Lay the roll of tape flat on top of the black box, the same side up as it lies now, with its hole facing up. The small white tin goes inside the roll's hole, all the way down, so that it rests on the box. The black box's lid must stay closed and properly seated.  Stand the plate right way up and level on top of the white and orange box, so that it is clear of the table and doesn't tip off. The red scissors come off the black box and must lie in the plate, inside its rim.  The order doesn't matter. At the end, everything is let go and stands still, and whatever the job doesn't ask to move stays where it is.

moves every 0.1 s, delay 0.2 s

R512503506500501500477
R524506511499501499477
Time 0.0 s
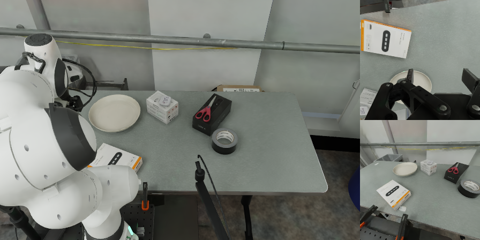C547 R391702443490598514402487516084e435604324

R542510520499502499480
R556513527499502499490
R568516535498503498500
R576519539498503498500
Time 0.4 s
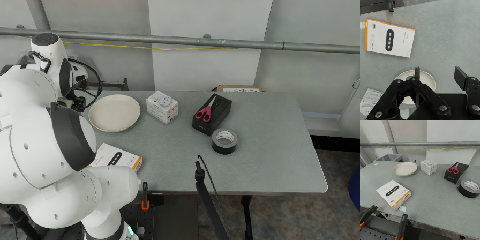C547 R398703445490599514402488518062e434604325

R580520542497503498500
R581520544497503498500
R581520546496503498500
R581520548496502498500
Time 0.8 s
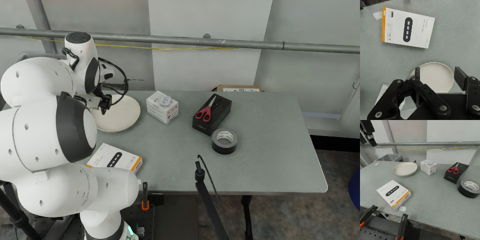C547 R420708454492599513403489523062e434601333

R582521549496502498500
R583521549496502498500
R584522549496503498500
R585522549496503497500
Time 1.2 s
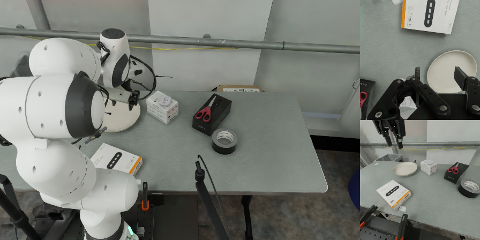C547 R443714464494599510404491528062e436599349

R585522550497503497500
R586522550497502497500
R586523550496502498500
R588523550496502498500
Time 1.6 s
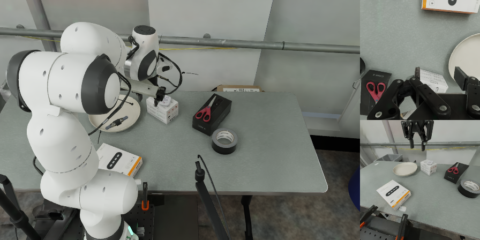C547 R467719476496600508406494534062e441600368

R587524549495503498500
R586524548495503499500
R585526547495503499500
R584528547495502500500
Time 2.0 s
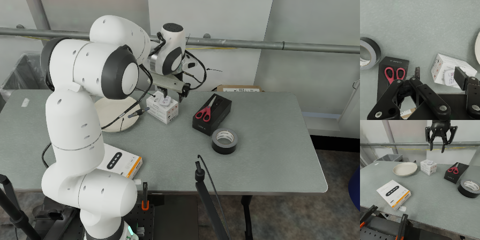C547 R492725488499600506408497538062e449606386

R577532545496502500500
R571534543496502501500
R557537537497502501500
R546537533
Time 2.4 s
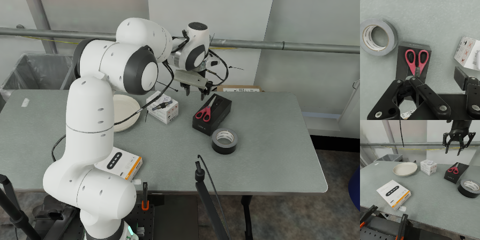C547 R515733498501600502409500542062e458618402

R531534525
R520529519
R511518513
R507507510
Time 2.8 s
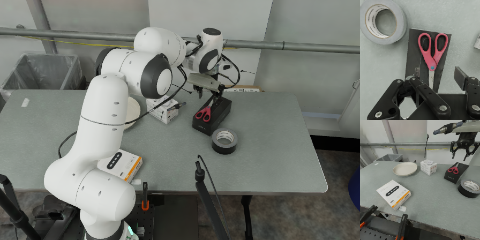C547 R528744504502600500410502544062e465630412

R505500508
R504496506
R503496504
R502498503
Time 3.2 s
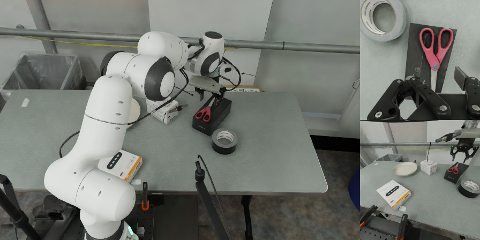C547 R529748506502600499410502544062e467635415

R503499502
R502501502
R501501501
R500501501
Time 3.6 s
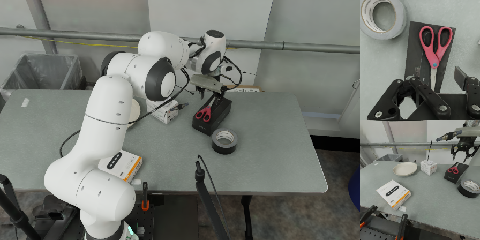C547 R530747507501600500410501544062e467635415

hold
hold
hold
hold
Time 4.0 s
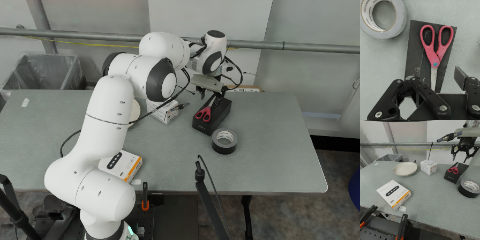C547 R530747507500600500410500543062e468636415

R497510499
R495521498
R494531498
R495537499
R496534501
R498528502
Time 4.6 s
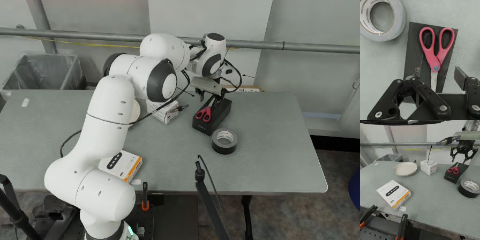C547 R529752507499600498410500543062e468638416

R499517502
R499507503
R499501503
R499499503
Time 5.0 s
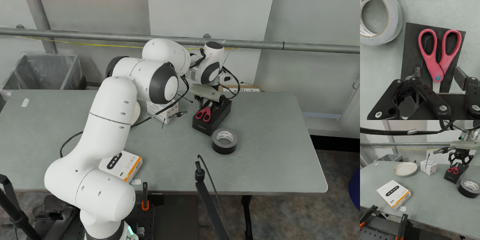C547 R529760506499600498410500543062e469641418

R499499503
R499499503
R499500502
R498500499
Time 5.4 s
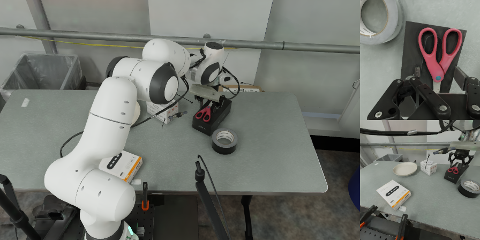C547 R529760507500600499410500543062e469641418

R498500498
R498499497
R498498498
R499497498
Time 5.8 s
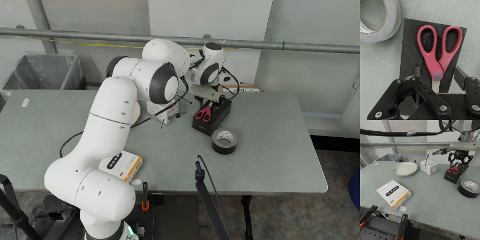C547 R529761507501600500410501543062e469641418

R499497499
R499498499
hold
hold
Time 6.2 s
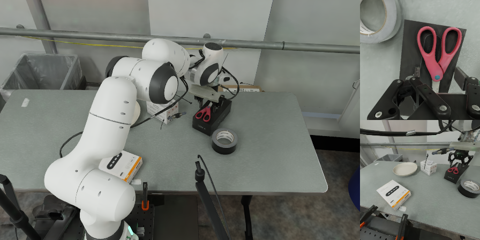C547 R529760507501600500410500543062e469641418

hold
hold
hold
R501500500499499500460
R501500500499499500460
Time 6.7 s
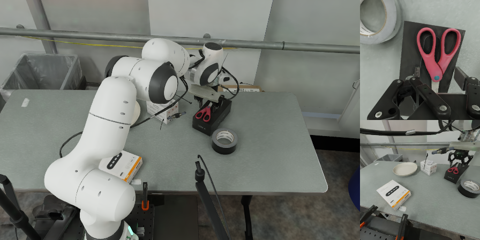C547 R528760507500600500410500543062e469640418

R501500500499499500460
R501500500499499500460
R501500500499499500461
R501500500499500500465
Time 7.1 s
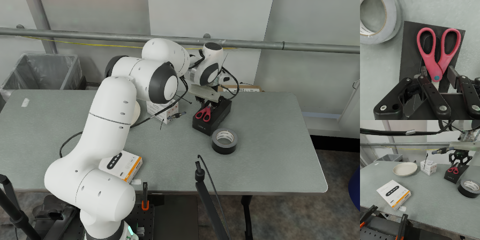C547 R528760507500600500410500543038e469640418

R501500500499500500465
R501500500499500500465
hold
hold
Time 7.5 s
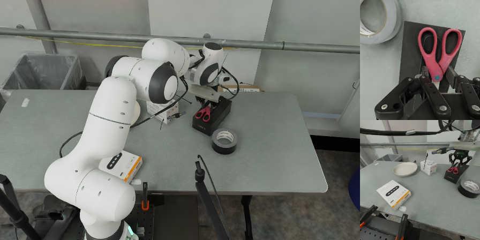C547 R528760507500600500410500543036e469640418

R502501501
R502501501
R501491501
R500481501
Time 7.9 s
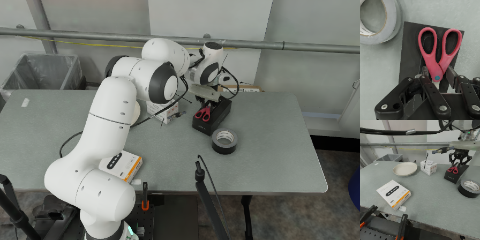C547 R528760507500600499410500543036e469640418

R487471501
R473462500
R450462498500500499490
R431465495
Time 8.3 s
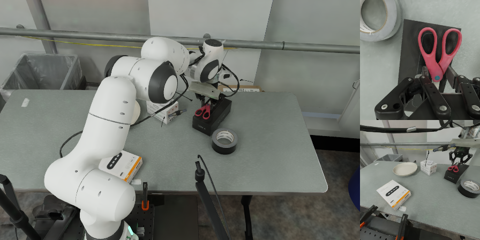C547 R527756508500600500409500542036e468639417

R415474491499501499490
R407481489
R406488489500501499490
R407493489
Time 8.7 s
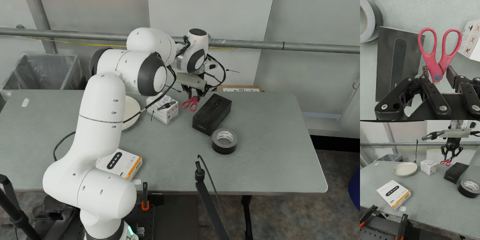C547 R509747511500600499408500540036e460631415

R409496489
R410497489502501499490
R411497490
R412496491
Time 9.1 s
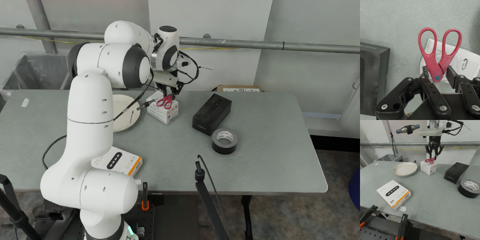C547 R480746512499600497408500538036e449624412

R413498492502502498490
R413500493502502498490
R414507494
R416514495502501499490
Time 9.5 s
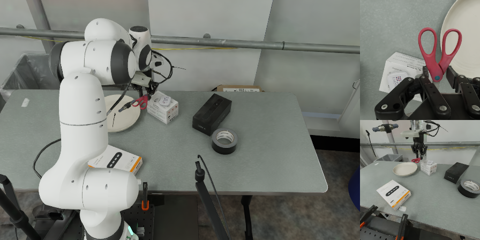C547 R452746512500600497407501537036e440621410

R426525495
R436535497502502499490
R456544499502502499490
R470549500502503499490
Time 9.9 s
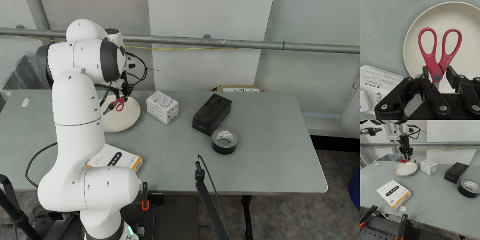C547 R426749511500600497406501535036e432622411

R485544502502503499490
R494538504502503499490
R498523505503503500490
R499512506503503500490
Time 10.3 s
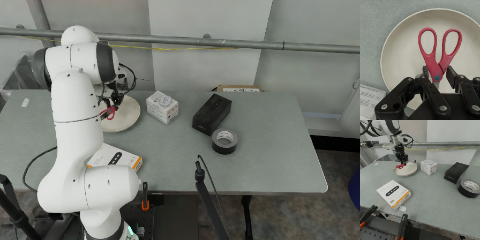C547 R416762509501600497406502535036e427627415

R499504505503503500490
R499500504502503500490
R499500503502503500490
R499500502502503500490
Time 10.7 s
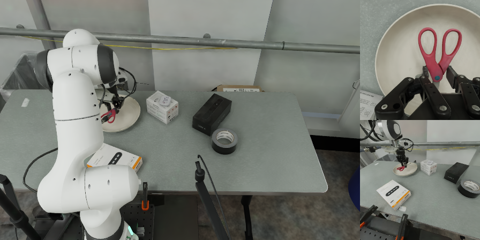C547 R416766510501600497406502535036e427630417

hold
hold
R499502498
R500502497
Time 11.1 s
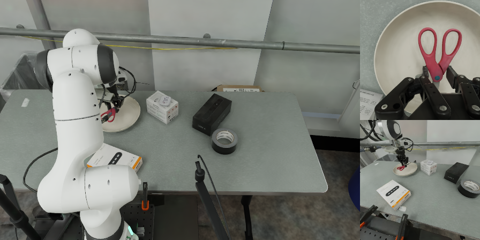C547 R416766511501600499407501537036e427630417

R500501497
R501500498
hold
hold
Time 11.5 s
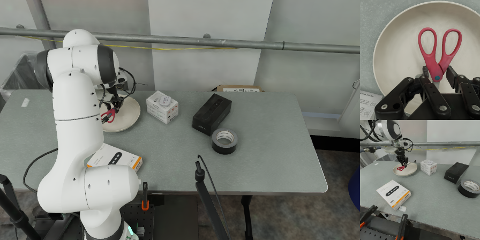C547 R415767511501600499407501538036e427630417

hold
R500507500
R500516500
R500524500
R500529501
R500527502
R500523503
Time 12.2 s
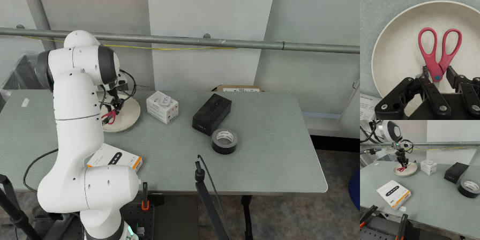C547 R415770510501600499407501538036e427631418

R500514505
R500507506
R500503507
R499501507
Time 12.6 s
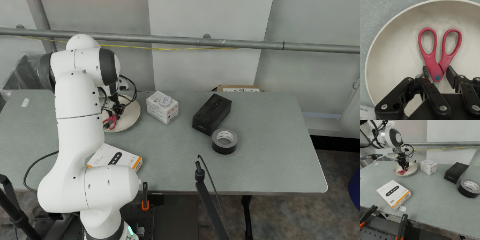C547 R416776509501600499407501538036e427634420

R499501507
R499502506
R500502505
R500503503
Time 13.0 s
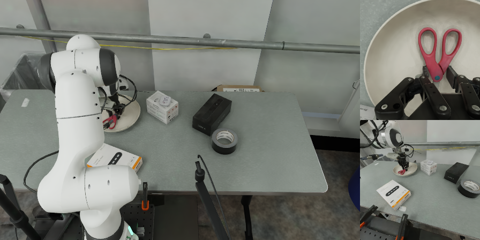C547 R416776510501600499407501538036e427634421

R500502501
hold
hold
hold
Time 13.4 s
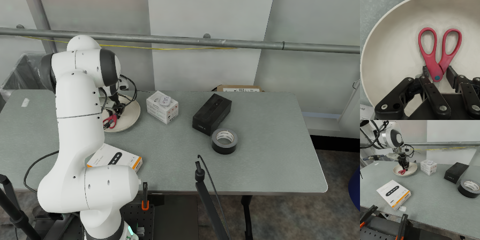C547 R415777511501600500407501538036e427635421

R500499498
hold
hold
hold
hold
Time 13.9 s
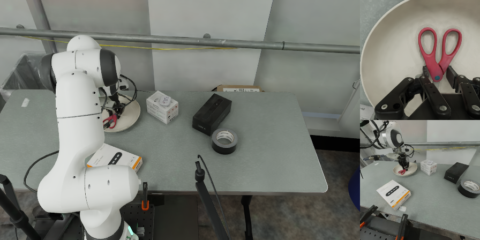C547 R415777511501600499407501538036e427636422

hold
R500499499500499500515
R500499499500499500515
R500499500500499500515
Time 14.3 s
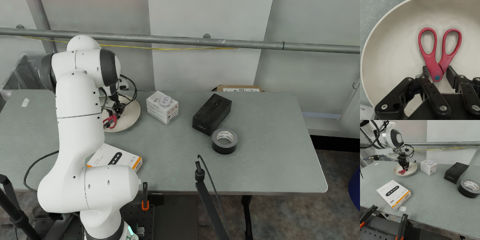C547 R415777511501600499407501538036e427636422

R500499500500499500510
R500485500
R500472500
R509455496502500503500
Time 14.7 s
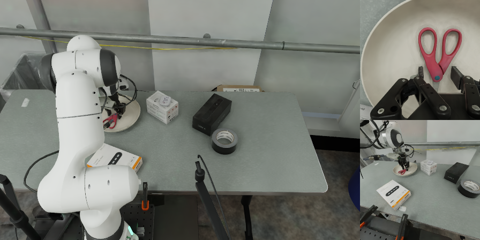C547 R415777511501600499407501537051e427635421

R517442492503500507500
R540445481506501515500
R559453470508501523500
R571470463510501526500
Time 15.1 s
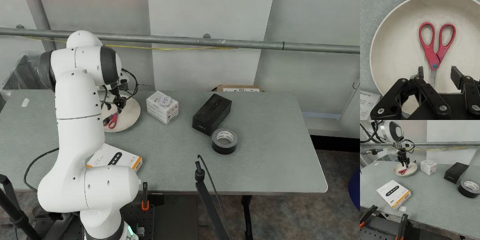C547 R417767513497600501407497537051e430630418

R576485462512501526500
R565498466512501523500
R552506472512501520500
R529513482509501514500
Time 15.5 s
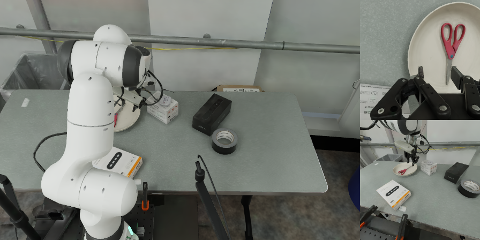C547 R438757506470595509412469536051e448621409

R512518489506501510500
R499516495503500506500
R493512498502500503500
R494507500
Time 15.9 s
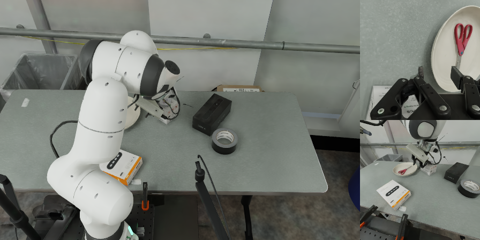C547 R450759500456588517418453533051e461621405

R498504502
R501503502
R503504502
R503504501
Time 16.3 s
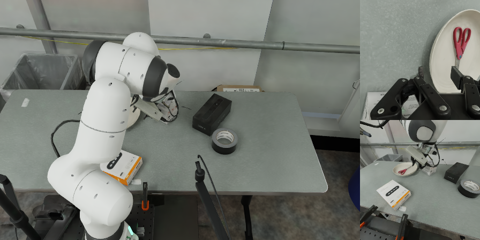C547 R448761499453587517419451531051e462622406

R503504500
R502504499
R500502499
hold
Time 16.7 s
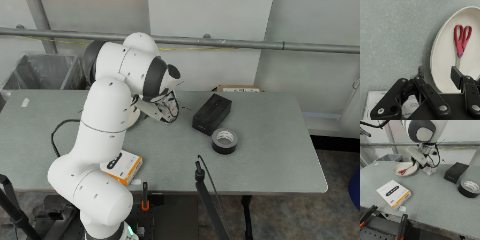C547 R449762500454587518419450532051e462623406

hold
hold
hold
hold
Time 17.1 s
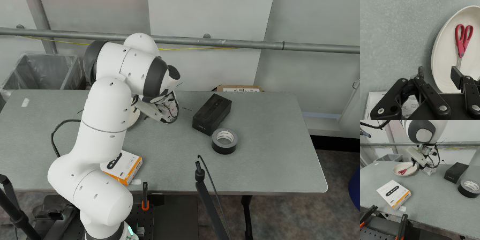C547 R449762500454587518419451532051e462623406

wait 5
R497506501500500500484
R493513502500500500484
R488522504500500500486
R484530507
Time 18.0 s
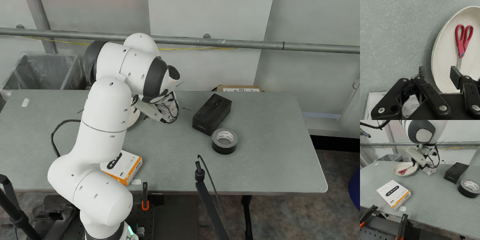C547 R448762500454587518419451532044e462623407

R484533508
R485533510
R488527512
R491522513
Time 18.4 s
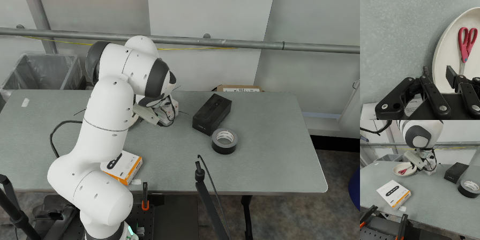C547 R444768499455587518419451533034e463626409

R495515513
R497510511
R499507510
R499505509
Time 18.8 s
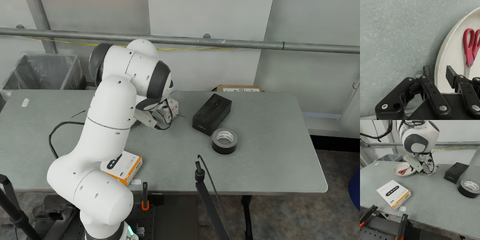C547 R442773500454587518419451533034e463629412

R499505509
R499505509
R499506507
R499505505
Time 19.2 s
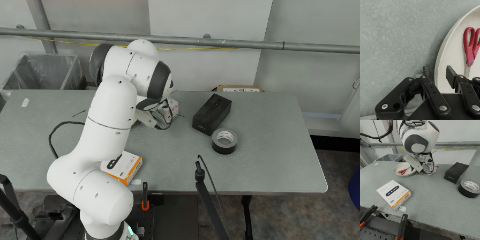C547 R442774501454587518419451532034e464630413

R500504502
R502502501
R502500500
R502499499
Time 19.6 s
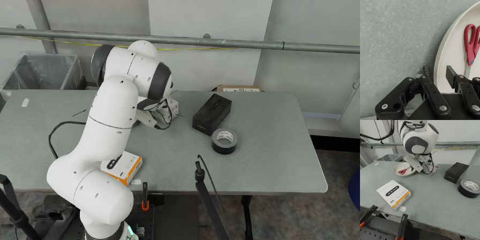C547 R441775503454587518419450532034e464632414

R501498499
R500498498
R500498498
R500498498
